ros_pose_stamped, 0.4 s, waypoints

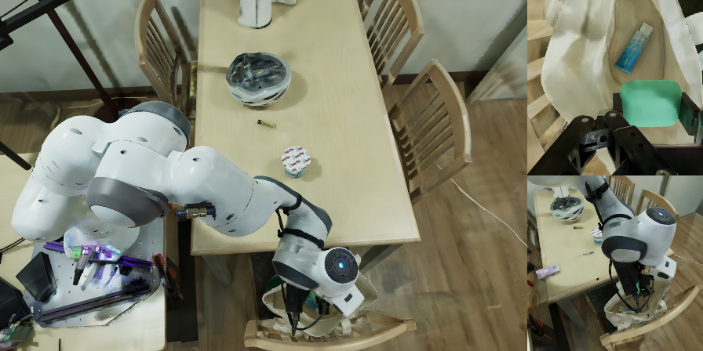R 578 -256 80, 1 0 -100, 18 98 1, 53. Camera 404 -384 1111, 6 45 -89, 99 -14 0
pose: {position: {x: 0.5780, y: -0.2561, z: 0.0797}, orientation: {x: 0.091, y: 0.996, z: 0.002, w: 0.003}}
gripper: {position: 0.0528}

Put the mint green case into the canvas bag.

pose: {position: {x: 0.5843, y: -0.2661, z: 0.0838}, orientation: {x: 0.089, y: 0.996, z: 0.004, w: -0.002}}
gripper: {position: 0.0127}
